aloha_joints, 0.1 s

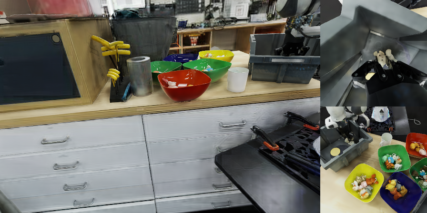R joints -12 0 -24 -144 -3 144 -6, 365 -271 49, -3 0 -100, 49 87 -2, 33. Camera -97 579 312, 81 -33 -48, -41 -91 -8
[-0.213, 0.005, -0.425, -2.521, -0.056, 2.519, -0.104, 0.37]

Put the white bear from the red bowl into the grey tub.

[-0.210, 0.003, -0.421, -2.526, -0.016, 2.550, -0.137, 0.00]
